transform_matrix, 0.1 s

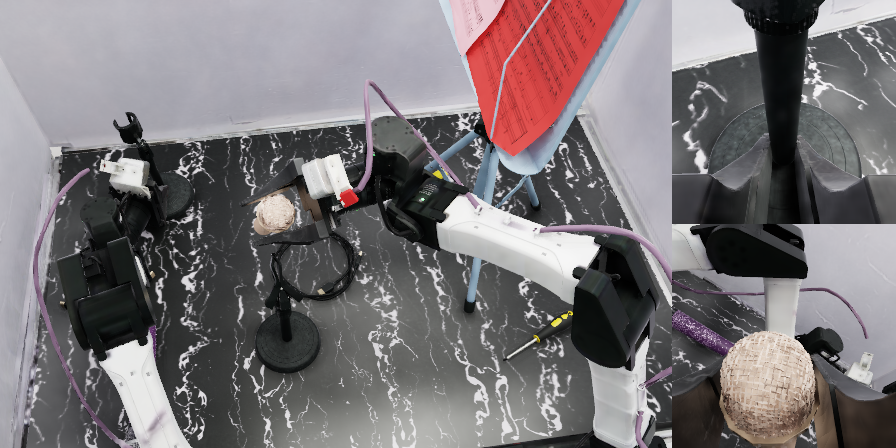R 303 174 321, -25 97 1, 83 21 53, 48. L 604 369 43, 93 -36 -6, -36 -93 1, 16. Camera -176 141 991, 56 -8 -82, -14 -99 1
right matrix: -0.506 0.826 -0.250 0.303 -0.142 0.206 0.968 0.174 0.851 0.525 0.013 0.321; gripper: 0.048
left matrix: 0.061 -0.360 0.931 0.604 -0.018 -0.933 -0.360 0.369 0.998 0.005 -0.063 0.043; gripper: 0.016

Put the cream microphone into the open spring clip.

right gripper: 0.006
left matrix: 0.066 -0.339 0.938 0.604 -0.018 -0.941 -0.339 0.374 0.998 0.005 -0.068 0.042; gripper: 0.000
